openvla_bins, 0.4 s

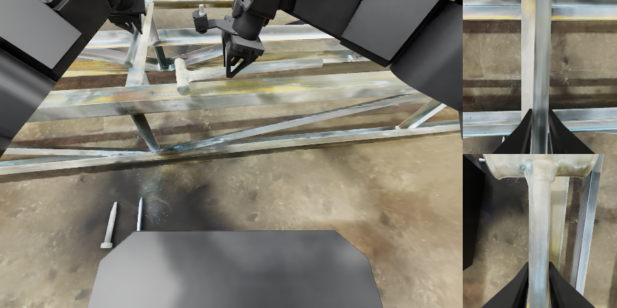R -4 -197 481, -34 53 78, -21 -85 49, 21. L -259 -340 560, -7 15 99, 99 -10 8, 18. Base. Camera 764, 2 -50 -87

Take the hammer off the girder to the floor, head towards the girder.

128 128 128 128 128 129 0 128 128 128 128 128 128 0 122 130 132
